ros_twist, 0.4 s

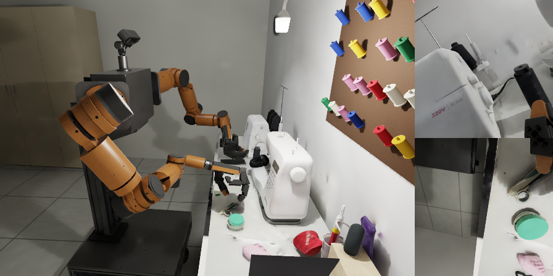R 469 -231 77, -4 -26 -96, -84 53 -11, 52, tips -96 -74 149, -104 -126 153, -81 -145 152, -37 -90 42, -19 -109 35. L 536 232 103, 93 17 -32, 23 -96 16, 53, tips -95 74 149, -105 127 153, -81 146 151, -37 91 42, -19 109 34. Camera 456 -1215 715, -10 93 -34, 99 10 0

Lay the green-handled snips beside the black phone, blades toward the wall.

right_twist: {linear: {x: -0.001, y: -0.001, z: -0.053}, angular: {x: -0.01, y: 0.00, z: -0.05}}
right_gripper: {position: 0.052}
right_thumb: {thumb_x: 0.000, thumb_y: 0.000, thumb_z: 0.000}
right_index: {index_x: 0.000, index_y: 0.000, index_z: 0.000}
right_middle: {middle_x: 0.000, middle_y: 0.000, middle_z: 0.000}
right_ring: {ring_x: 0.000, ring_y: 0.000, ring_z: 0.000}
right_little: {little_x: 0.000, little_y: 0.000, little_z: 0.000}
left_twist: {linear: {x: 0.000, y: 0.000, z: 0.000}, angular: {x: 0.00, y: 0.00, z: 0.00}}
left_gripper: {position: 0.052}
left_thumb: {thumb_x: 0.000, thumb_y: 0.000, thumb_z: 0.000}
left_index: {index_x: 0.000, index_y: 0.000, index_z: 0.000}
left_middle: {middle_x: 0.000, middle_y: 0.000, middle_z: 0.000}
left_ring: {ring_x: 0.000, ring_y: 0.000, ring_z: 0.000}
left_little: {little_x: 0.000, little_y: 0.000, little_z: 0.000}
